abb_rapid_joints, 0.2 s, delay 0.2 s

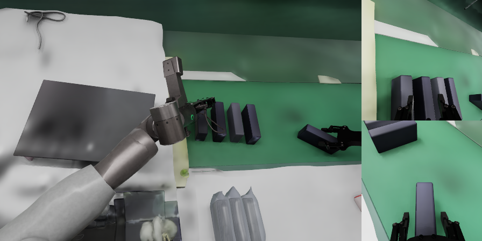R joints 31 61 -37 -48 31 -9 69, 473 -436 12, 41 63 -67, 84 -55 0, 56. L joints -46 33 60 -93 -109 19 34, 560 14 99, 62 -55 -55, -14 -77 62, 42. Camera 149 197 682, 50 -15 -85, -8 -99 13
T_ROB_R: MoveAbsJ [31.4,61.2,-37.1,-48.3,30.8,-8.6,69.0], vmax, fine, tool0;
T_ROB_R: g_MoveTo 55.9;
T_ROB_L: MoveAbsJ [-45.8,33.3,60.0,-93.1,-109.2,19.1,33.9], vmax, fine, tool0;
T_ROB_L: g_MoveTo 42.4;

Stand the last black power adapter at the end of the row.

T_ROB_R: MoveAbsJ [32.8,62.0,-40.4,-48.2,33.2,-9.3,68.3], vmax, fine, tool0;
T_ROB_R: g_MoveTo 56.4;
T_ROB_L: MoveAbsJ [-40.5,34.7,58.3,-90.2,-108.1,17.6,23.6], vmax, fine, tool0;
T_ROB_L: g_MoveTo 41.8;
